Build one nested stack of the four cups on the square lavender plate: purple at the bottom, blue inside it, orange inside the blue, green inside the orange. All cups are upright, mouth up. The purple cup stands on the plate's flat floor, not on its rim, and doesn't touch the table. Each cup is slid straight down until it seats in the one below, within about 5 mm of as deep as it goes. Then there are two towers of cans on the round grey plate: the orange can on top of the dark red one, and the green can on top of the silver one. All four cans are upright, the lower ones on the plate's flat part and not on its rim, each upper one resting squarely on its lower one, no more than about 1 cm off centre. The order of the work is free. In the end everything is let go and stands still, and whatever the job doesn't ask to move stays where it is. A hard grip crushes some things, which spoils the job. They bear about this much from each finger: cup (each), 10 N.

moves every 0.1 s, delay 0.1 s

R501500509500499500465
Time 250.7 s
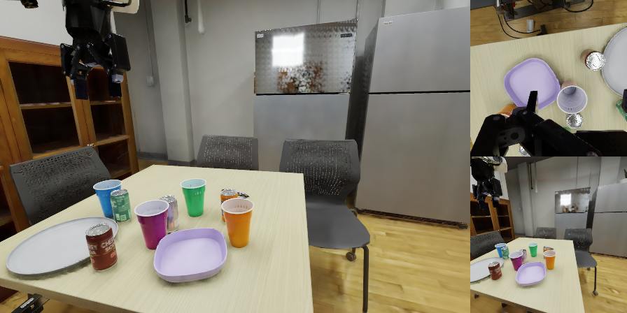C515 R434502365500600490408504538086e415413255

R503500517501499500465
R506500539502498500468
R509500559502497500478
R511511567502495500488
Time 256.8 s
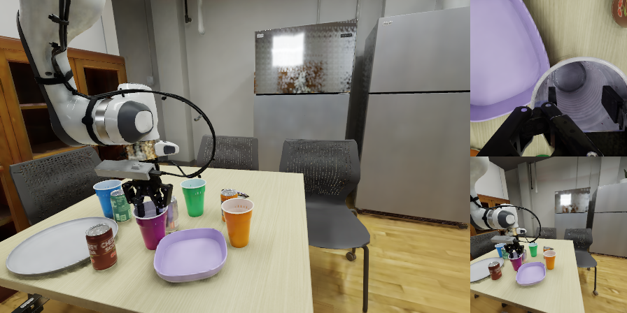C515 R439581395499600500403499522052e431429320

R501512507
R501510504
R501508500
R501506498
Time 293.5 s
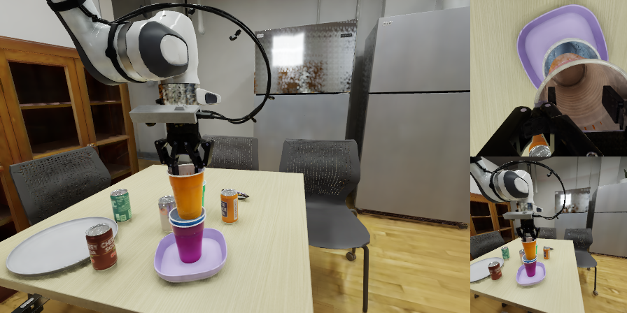C515 R469551382500600500403500523052e431416295

R498551501
R498547501
R497538501
R497531502
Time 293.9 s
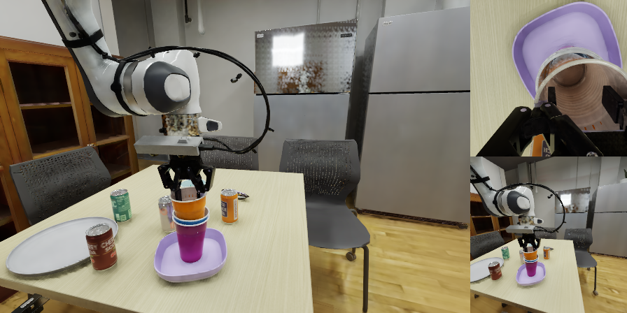C515 R469567382501600499403501523052e434420305

R497522502
R497516503
R497510504501501501487
R497506504501501501487
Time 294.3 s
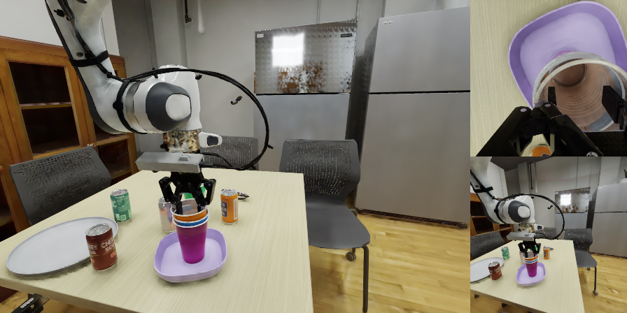C515 R469574381501600499403502523051e436424310

R497502504501501501489
R497501503
R497500503
R500500500500500500500
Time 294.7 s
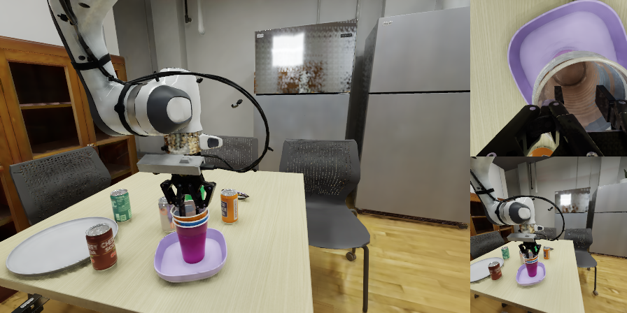C515 R469575382501600499403502523039e436424311

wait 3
R500492500
R500485500
R500464499
R499445497
R498434498
R496429500
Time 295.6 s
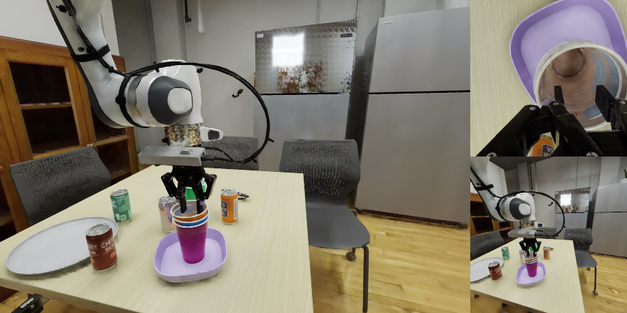C515 R470568384501600500403501523039e435422308

R492442518
R488457536
R485476556498500500513
R485491569498500501513
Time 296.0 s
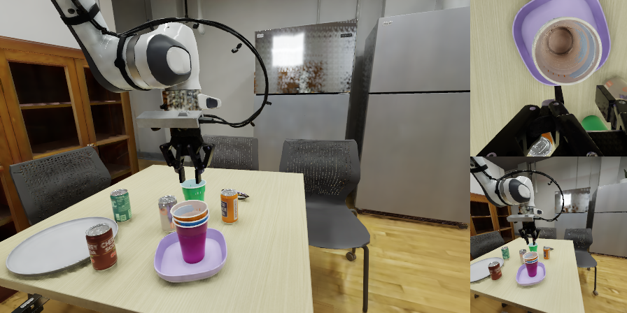C515 R468551392501600501403501523040e432419302

R486502577497500501511
R488509582497500501500
R489516584497501501500
R490520584497501501500
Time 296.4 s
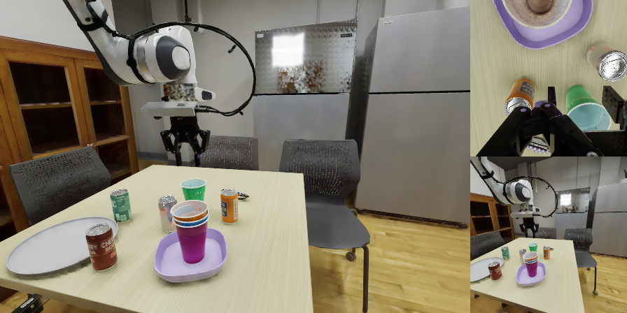C515 R464549414501600502403501523052e433425313

R492531576497501501500
R493540569497500501500
R496545550497500501500
R498546535497500501500
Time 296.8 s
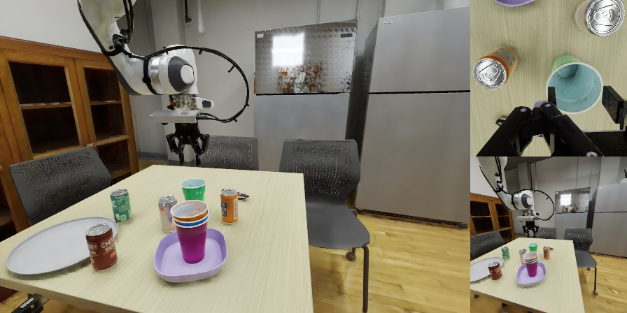C515 R461557435501600503403500524052e435438329

R500536520497500501500
R501525511
R500511506
R500502504
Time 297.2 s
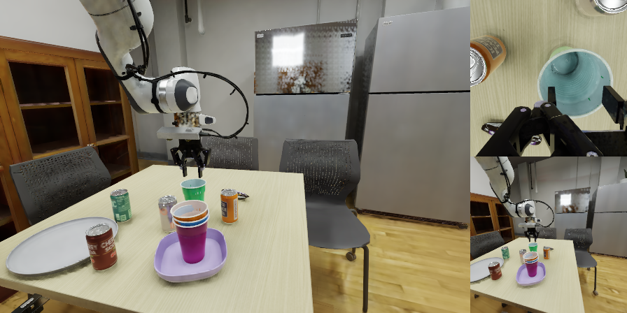C515 R461569441500600501403500524052e436448337

R499498502
R499497500
R499498498
R498499498
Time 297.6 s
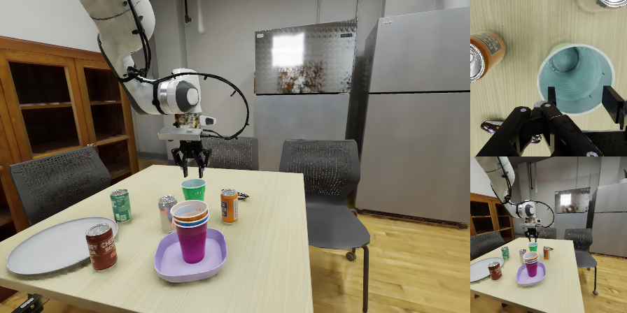C515 R461569443501600501403500524052e436449338

R498499497
R499499498
hold
hold
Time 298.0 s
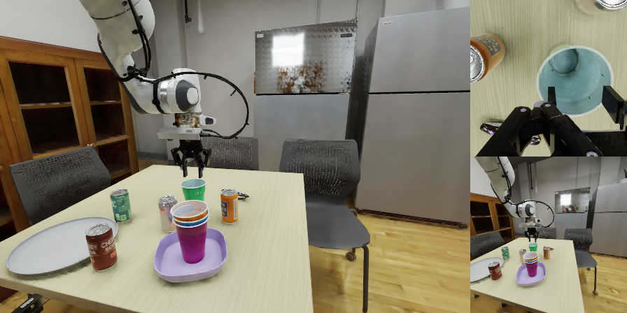C515 R461569442500600500403500524052e436449338

hold
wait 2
R499507499
R499516498
R499522498
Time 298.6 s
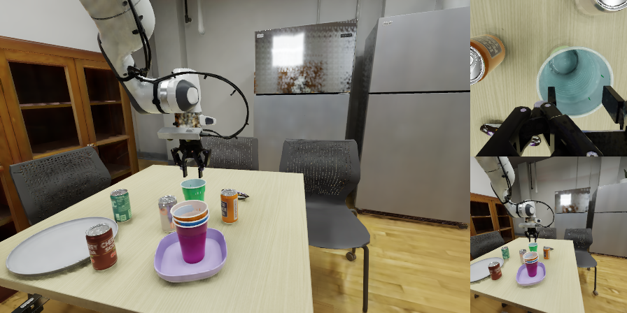C515 R461569442500600499403500524052e436450338

R499525499
R500520502
R501517504
R501514505503500499500
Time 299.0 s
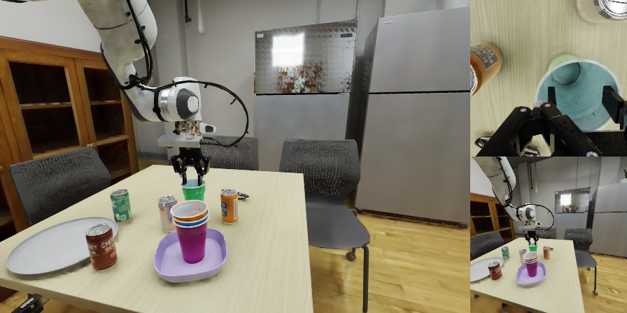C515 R460576440499600497403500524052e437452340

R501514506503500499500
R501515506503500499500
R501516506503500499500
R501513506503500499500
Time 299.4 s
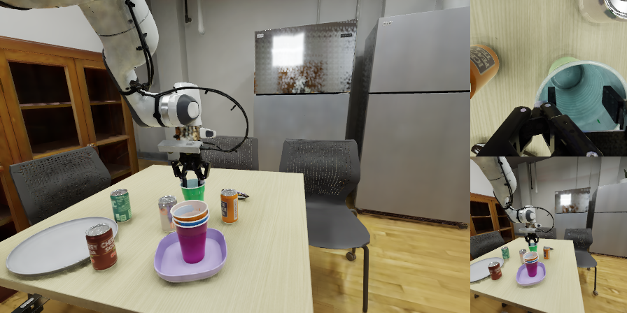C515 R460580440499600497403500524052e437454341

R501511506503500499500
R501510505
R501510504
R501509504
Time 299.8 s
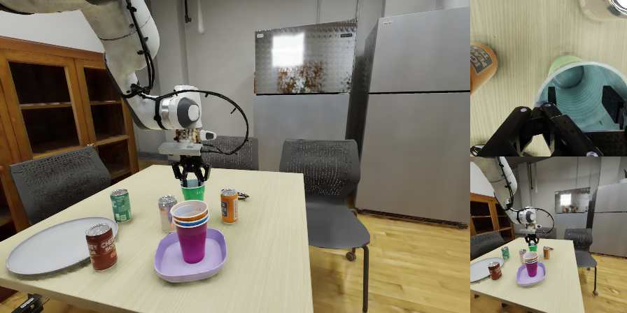C515 R460581440499600498403500524052e437455341

R501508503
R501508503
R501508503
R501507502
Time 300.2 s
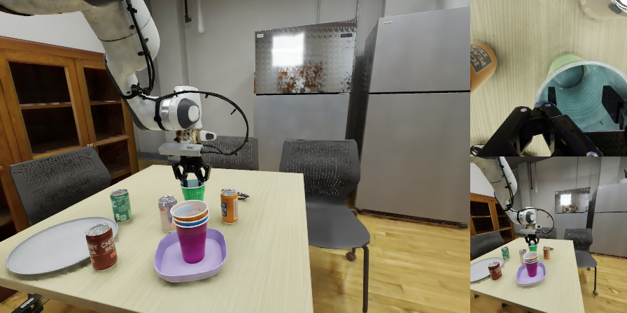C515 R460582441500600498403500524052e437456342

R500507501
R500506500
R500505500
R500504499
R500500500
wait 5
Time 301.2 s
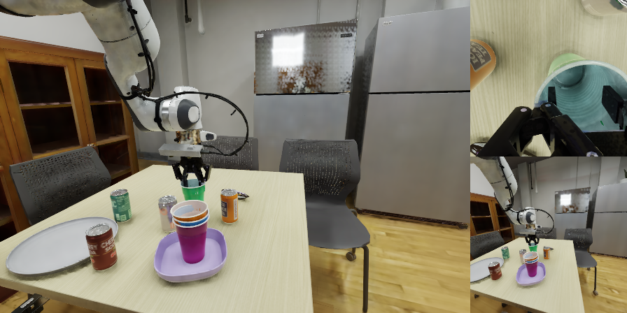C515 R460582441500600499403500524052e437456342

hold
hold
hold
R500500498
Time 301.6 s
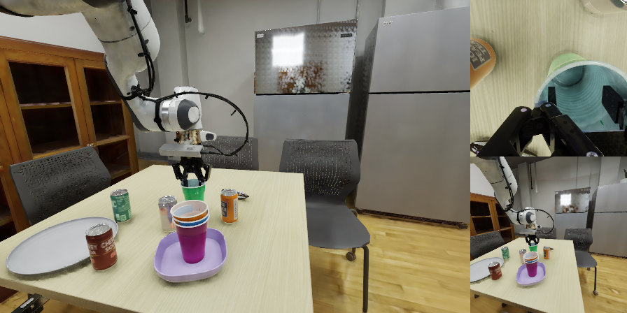C515 R460582442500600500403500524052e437456342

R500500498
R500500498
R500490498
R500480498
R500466498
R500453498
R500451496
R499454492497500501500
